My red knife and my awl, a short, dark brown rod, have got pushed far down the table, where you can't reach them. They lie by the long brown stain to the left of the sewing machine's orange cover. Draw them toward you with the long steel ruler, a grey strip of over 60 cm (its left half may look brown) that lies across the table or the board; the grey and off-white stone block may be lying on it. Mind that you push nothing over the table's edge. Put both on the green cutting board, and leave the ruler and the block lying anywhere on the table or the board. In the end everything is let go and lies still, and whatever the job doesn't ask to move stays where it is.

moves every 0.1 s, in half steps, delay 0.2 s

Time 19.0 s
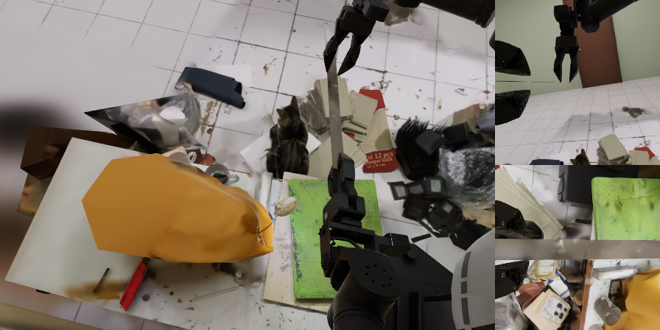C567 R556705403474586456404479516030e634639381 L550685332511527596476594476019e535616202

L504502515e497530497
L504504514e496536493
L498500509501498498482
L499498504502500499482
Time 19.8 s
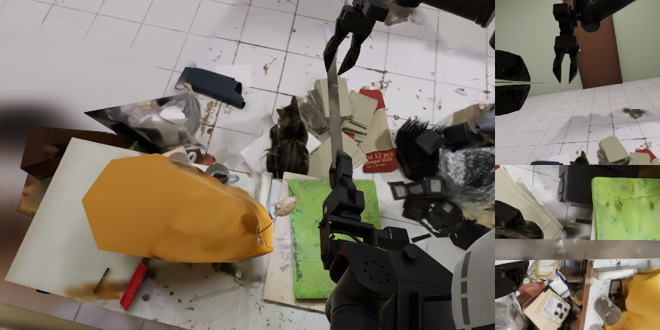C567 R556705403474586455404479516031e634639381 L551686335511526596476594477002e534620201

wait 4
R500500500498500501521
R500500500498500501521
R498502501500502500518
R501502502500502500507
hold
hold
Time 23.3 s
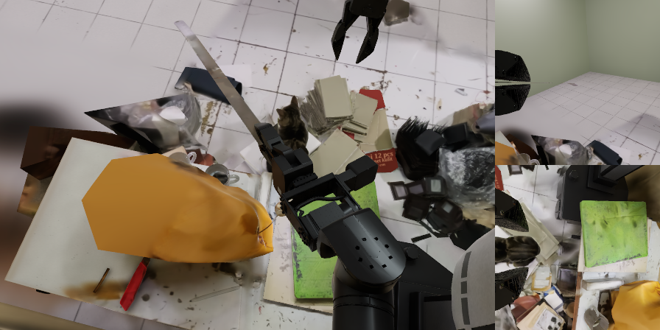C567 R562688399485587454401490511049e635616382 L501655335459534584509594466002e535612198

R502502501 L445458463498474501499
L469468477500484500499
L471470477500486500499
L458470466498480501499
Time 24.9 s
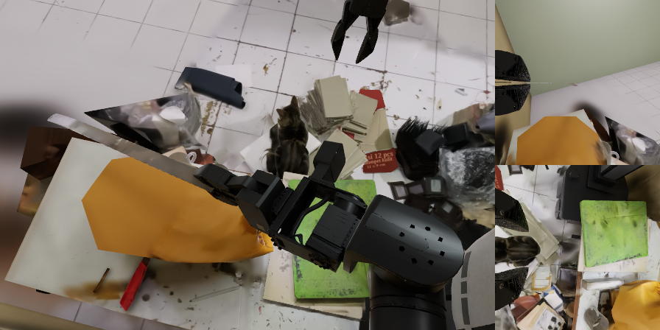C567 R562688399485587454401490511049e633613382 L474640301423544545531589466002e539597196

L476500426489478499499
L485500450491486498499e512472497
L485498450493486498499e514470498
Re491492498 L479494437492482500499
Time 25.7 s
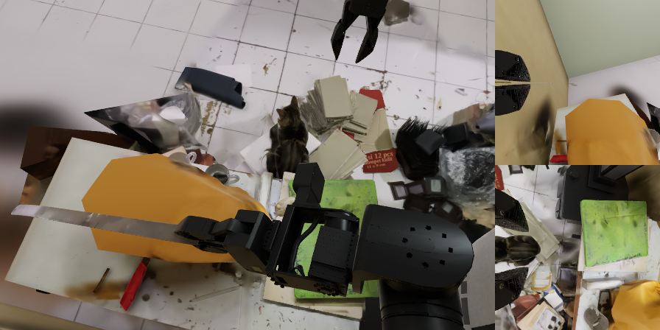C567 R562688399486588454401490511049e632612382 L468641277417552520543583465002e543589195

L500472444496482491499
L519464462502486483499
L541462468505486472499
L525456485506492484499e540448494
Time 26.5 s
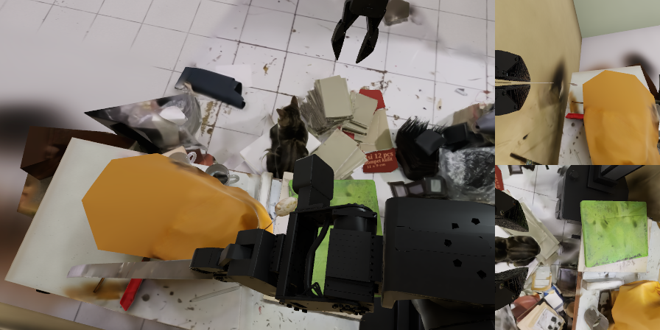C567 R562688399485587454401489511049e632612382 L479632264433574507571566476002e554573193

L509500494502496493499
L507514494500498494499e509492502
L507516496500498494499e509492502
L503510495
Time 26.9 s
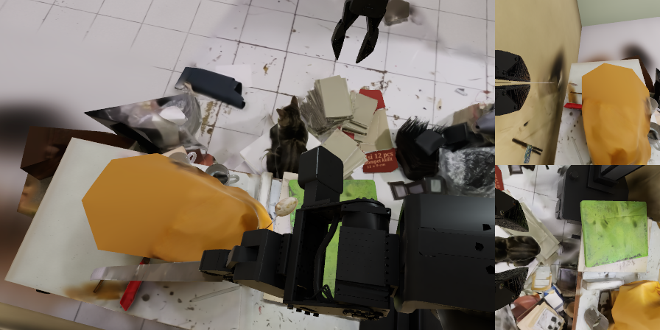C567 R562688399485587454401489511049e632612382 L483633263439579507576561478002e556571192

L503510497499500498499
L505512497
Re491494498 L505512497499500496499
Re491494498 L505512497499498496499
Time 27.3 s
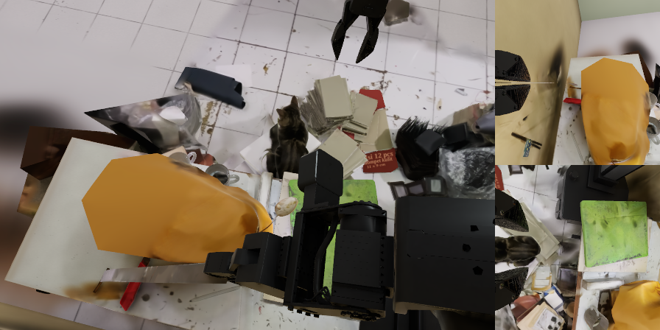C567 R562688399485587454401489511049e632612382 L484634263440580507577560478002e557570192

L503510495
L501504498e507492502
Le509492502
L495496497
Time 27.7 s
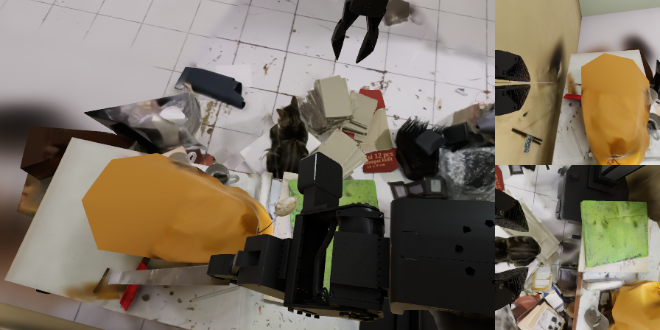C567 R562688399485588454401489511049e631611382 L485636262442581507579558479002e557571192

L495498497
hold
hold
hold
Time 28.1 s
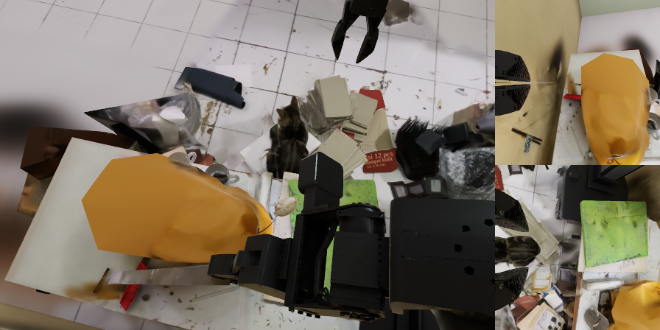C567 R562688399485587454401489511049e631611382 L485636262442581506578558478002e557570192

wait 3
L504508501501502498499
L510518499503502495499
L512518497500502494499
L512510497498500494499
L510498497498500494499
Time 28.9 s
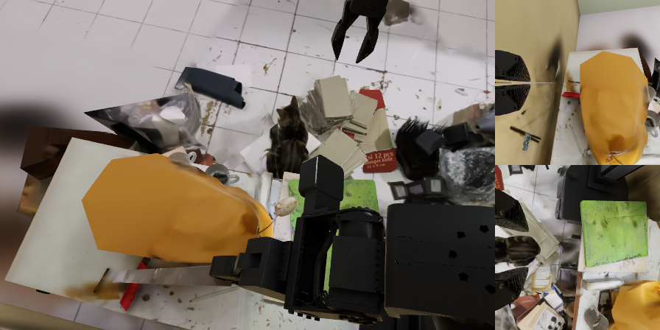C567 R562688399485587454401489511049e631611382 L486638262444583507580556478002e557570192

L509490496
L511480495498500494499
L515476496497500490499
L515474496497500490499
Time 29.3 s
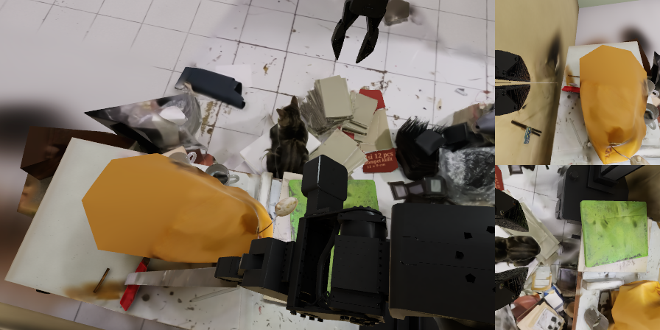C567 R562688399485587454401489511049e631611382 L489636261448585506583552477002e559568191

L517476494498500492499
L519476493498498492499
L519476495498500492499
L519478495498500492499
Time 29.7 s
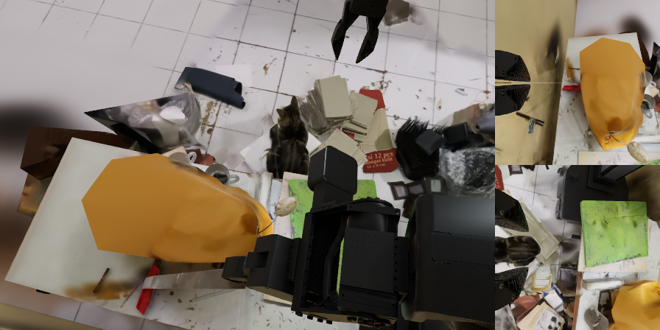C567 R562688399485587454401489511049e631611382 L493631260454589505586546477002e562565192

L519480493498500492499
L519482495496500493499
L521482494496500491499
L521484494497500490499
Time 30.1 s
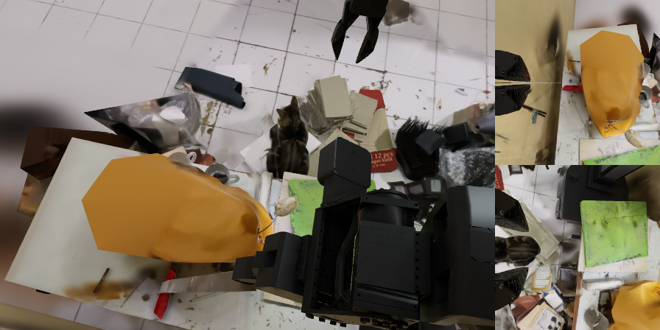C567 R562688399485587454401489511049e631611382 L497628259459591503588541476002e565563192

L519484493498498492499
L519484495498498492499
L521484494498500492499
L519486495498500492499e501500496
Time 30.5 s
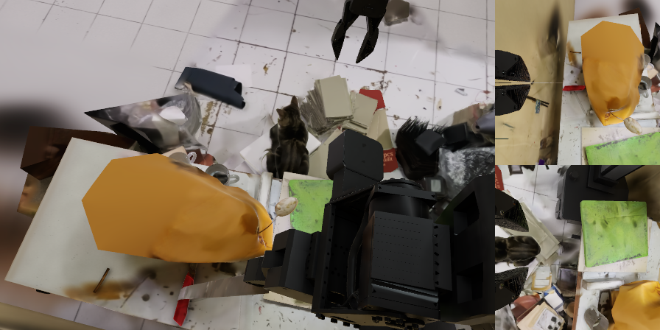C567 R562688399485587454401489511049e631611382 L502624258466594501591534475002e568561193

L519486495498500492499e499502496
L522490496500500492499
L523490494498500492499
L525488493498500492499
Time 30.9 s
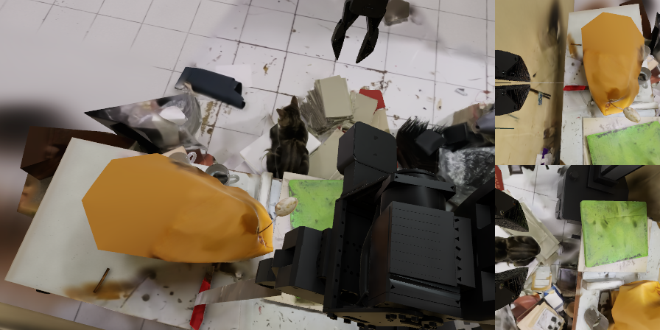C567 R562688399485587454401489511049e631611382 L506622257471596500593528475002e569561193

L527490493498500492499
L527492493498500492499
L529494492498500492499
L529496492498500492499
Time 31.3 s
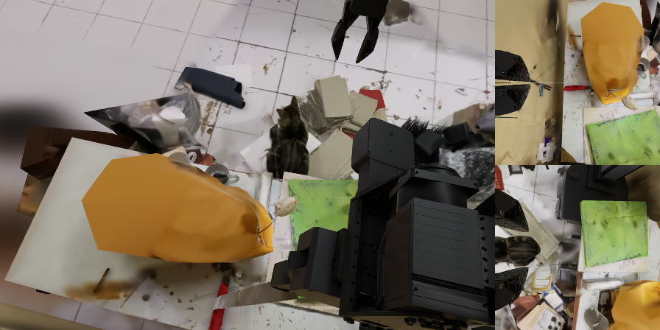C567 R562688399485587454401489511049e631611382 L511619256476597498594523474002e571559192

L531494492498500492499
L525496493
L517498495e494504491
L506492498e490506494
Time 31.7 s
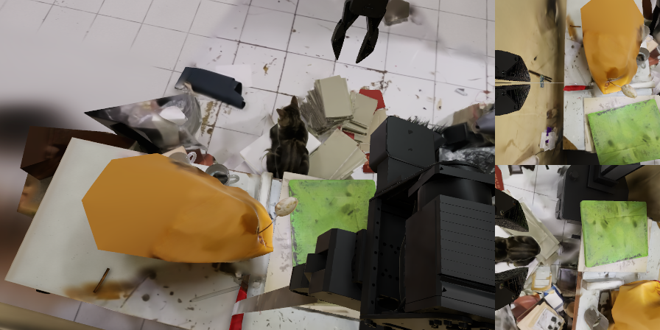C567 R562688399485587454401489511049e631611382 L516618255479598497595519474002e572559191

L499486502
L494468502
L494452502
L496466501
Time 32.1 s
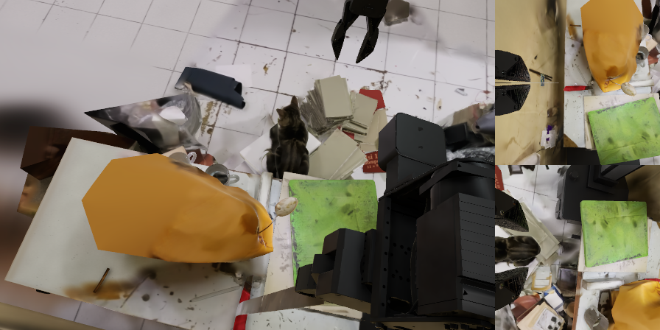C567 R562688399485587454401489511049e631611382 L516613255480598497595518474002e573558191

L498490501
hold
hold
hold
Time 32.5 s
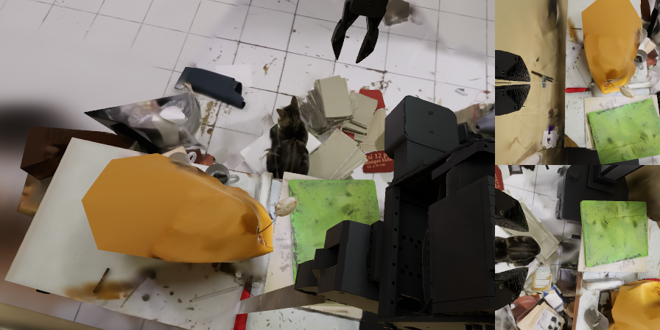C567 R562688399485587454401489511049e631611382 L515611255478598498594521474002e573558193

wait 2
L470506506503498510499
L441512513503496518499
L440514514503498518499
L442520515505498519499
L440526516506498521499
L454526512504498515499
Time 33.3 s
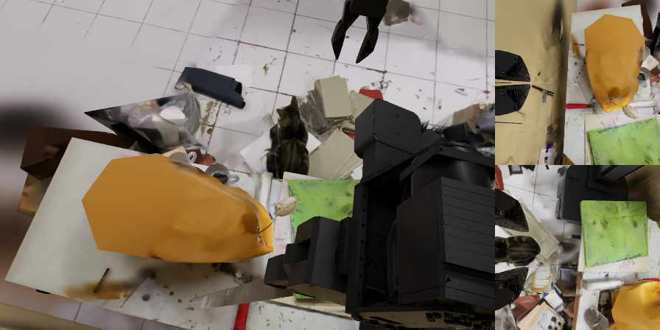C567 R562688399485587454401489511049e631611382 L501614258464593500591535477002e569561194

L457536511504500515499
L454544512505500519499
L463544510504500515499
L468546511504502515499
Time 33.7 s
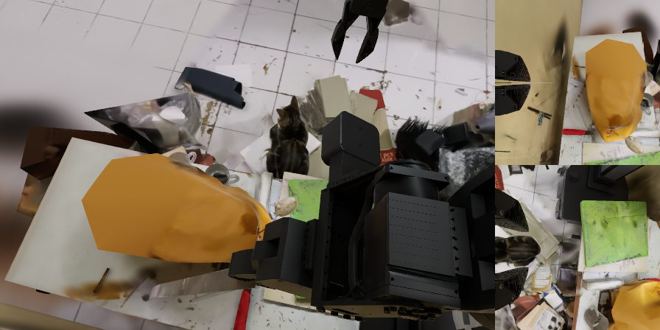C567 R562688399485587454401489511049e631611382 L491622260451587502585548479002e563565194

L464552512507502519499
L469556508506500515499
L475558509504500514499
L476556510504500514499e474528503
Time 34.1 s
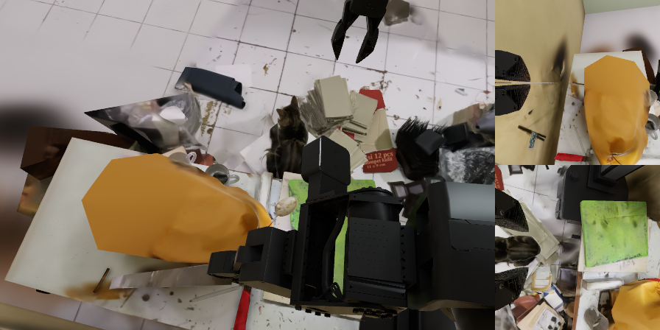C567 R562688399485587454401489511049e631611382 L484630262441581505579558481002e556571193

L482556509505502511499e482522503
L484530502503500510499
L492528500
L492526502501500504499
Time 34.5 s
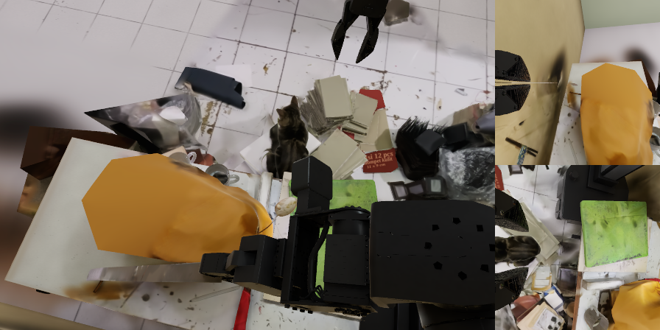C567 R562688399485587454401489511049e631611382 L480641263434575507573566482002e551577193

L494526502e499500502
L496520501501500504499e507492502
L489506499500500506499
L492506500
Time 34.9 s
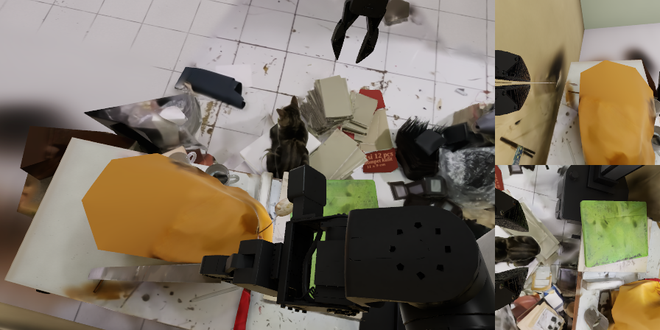C567 R562688399485587454401489511049e631611382 L479646264433574507572567482002e549579194

L494508502501500504499
L496510501
L498512501e510486506
L496508499e514482505
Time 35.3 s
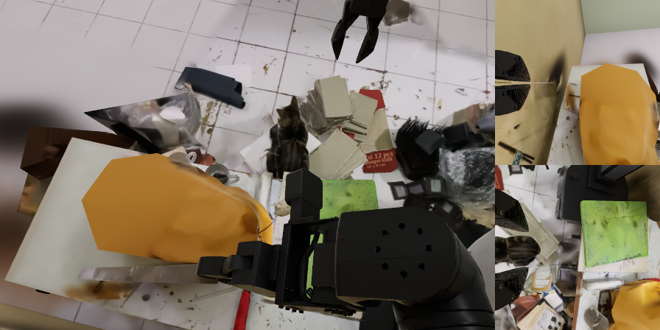C567 R562688399485587454401489511049e631611382 L478648264432573507571568482002e550579195

L491496496
L493494498
L498494501
L498494501
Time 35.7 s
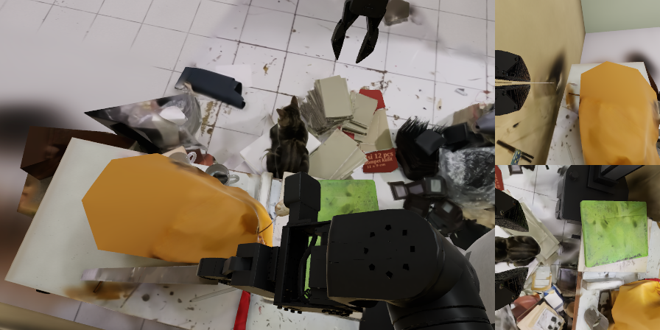C567 R562688399485587454401489511049e631611382 L478650264432573507571568482002e550577195

L498494501
L498494501
L498496501
hold
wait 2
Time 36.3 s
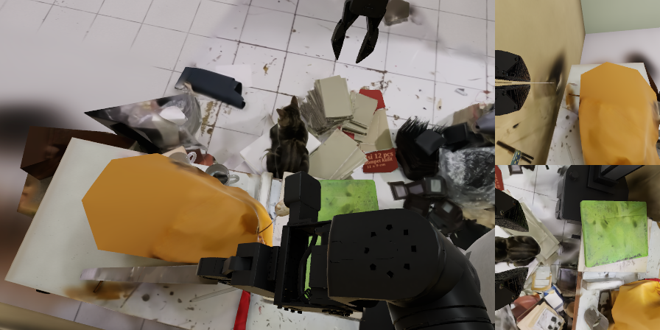C567 R562688399485587454401489511049e631611382 L478649264431572507570569482002e551577195

L504502501
L508506500499500498499
L512510499498500492499
L514510496497500490499e512484507
L510496497498500494499e518478506
L511486495497500495499
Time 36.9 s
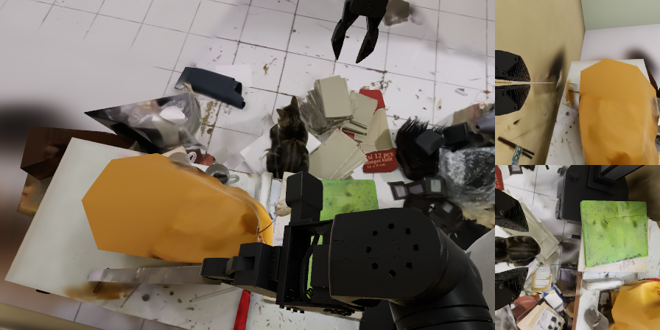C567 R562688399485587454401489511049e631611382 L480650264435575507573565482002e552576195

L513480495496500493499
L515474496497500490499
L517474495497500490499
L517476495497500490499
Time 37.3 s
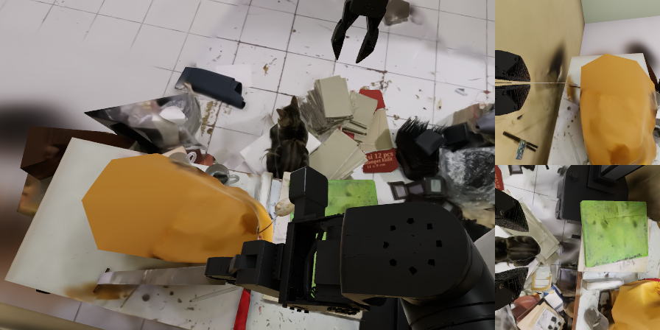C567 R562688399485587454401489511049e631611382 L482646263438578506576562480002e555572196

L515478496498500492499
L515478494498498492499
L515480494498498492499
L515480496498500492499
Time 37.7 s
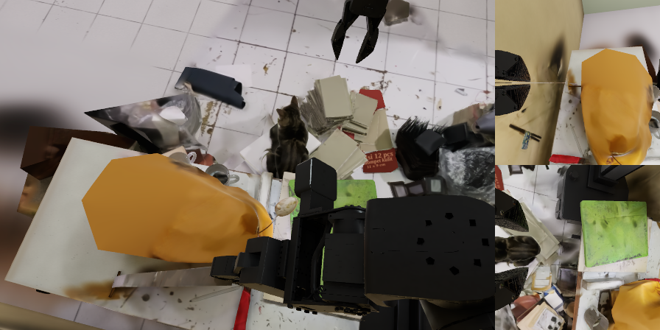C567 R562688399485587454401489511049e631611382 L486640262444582504580556480002e560568196

L514480496497500490499
L515480496497500490499
L515482494498500492499
L515484494498500492499
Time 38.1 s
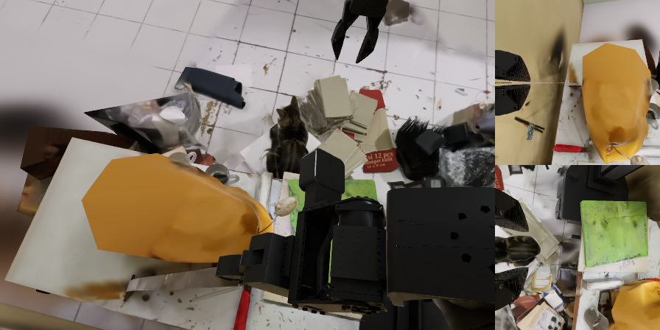C567 R562688399485587454401489511049e631611382 L489636262448585503583551479002e563565196

L515484496498500492499
L515486496498500492499e499500498
L517486495498500492499e497502497
L520488497500500492499
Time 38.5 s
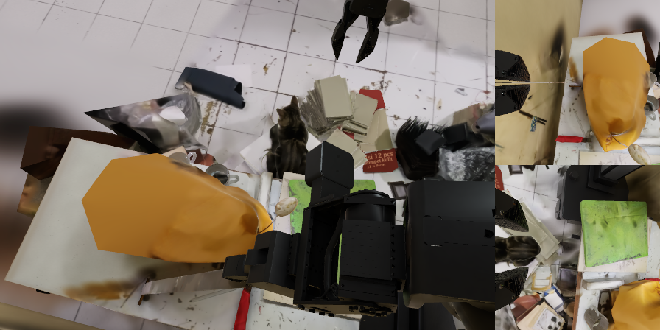C567 R562688399485587454401489511049e631611382 L492632260453588502586547478002e565563195

L519486495498500492499
L517486495498500492499
L517488495498498492499
L517488495498498492499
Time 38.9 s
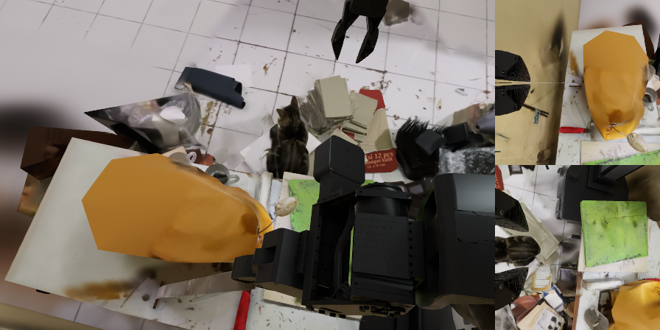C567 R562688399485587454401489511049e631611382 L496629260457590501588542478002e566563195

L517488495498500492499e499500496
L517490494498500492499e497502495
L520492497500500492499
L518490497498500492499
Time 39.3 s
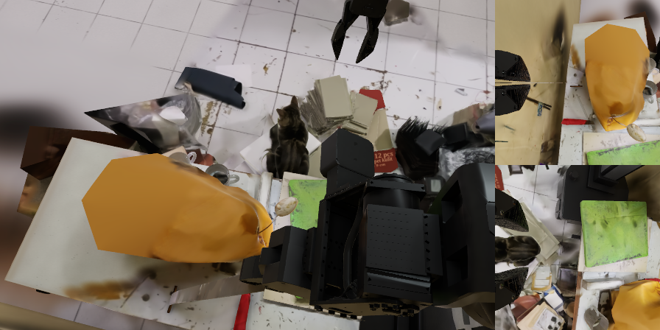C567 R562688399485587454401489511049e631611382 L499626259462593499590537477002e567562195

L517490495498500492499
L517492494498500492499
L517492494498500492499
L517492495498500492499
